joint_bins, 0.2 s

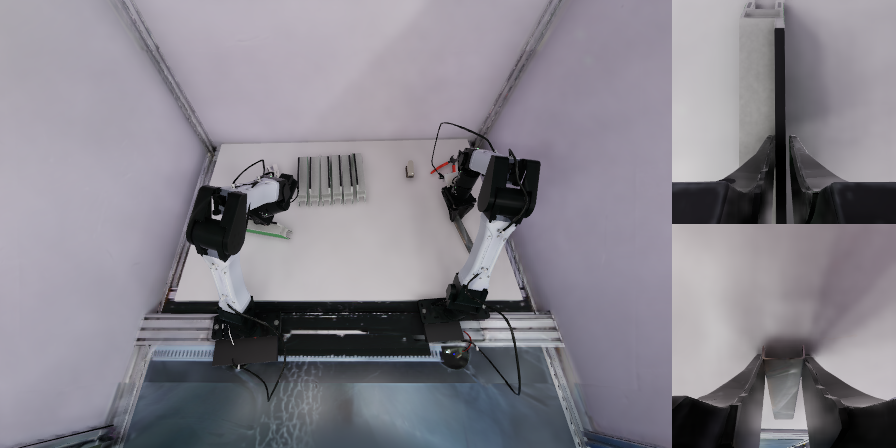R joints -15 123 84 -56 2 -24, 328 -416 12, -8 -1 -100, 15 -99 0, 25. L joints -20 113 71 -54 -53 -96, 347 301 55, 21 77 -61, 96 -27 -1, 7. Camera -145 29 852, 49 -1 -87, -7 -100 -3

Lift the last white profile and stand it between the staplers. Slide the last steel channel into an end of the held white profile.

129 124 137 112 128 129 0 128 120 138 111 131 129 0
